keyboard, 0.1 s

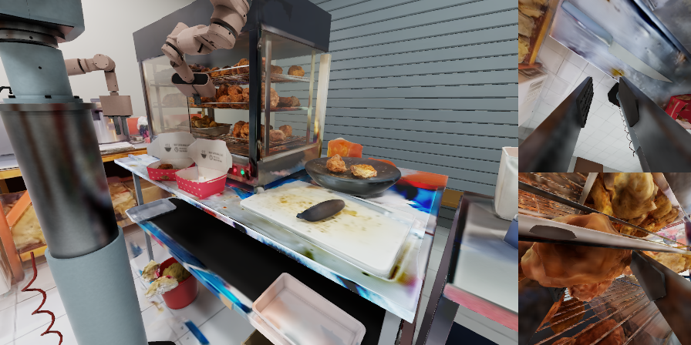R -244 4 1069, 11 45 89, -99 -4 15, 65. L -718 160 1159, 1 100 0, 99 -1 -12, 32. Camera 335, 0 31 95, 100 0 0

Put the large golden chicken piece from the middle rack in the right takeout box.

R> d1 x10 L> x1
